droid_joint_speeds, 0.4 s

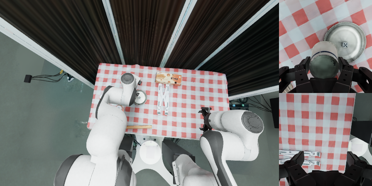R joints 1 -40 0 -153 0 113 44, 337 -238 307, 1 0 -100, -100 -4 -1, 85. L joints 2 11 -7 -133 2 144 -23, 518 202 115, -1 -1 -100, -47 -88 1, 55. Camera 317 132 1025, 22 1 -98, 7 -100 1

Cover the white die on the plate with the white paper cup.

[0.00, 0.00, 0.00, 0.00, 0.00, 0.00, 0.00, 0.00, -0.10, -0.01, -0.05, -0.02, 0.01, 0.01, -0.16, 0.35]
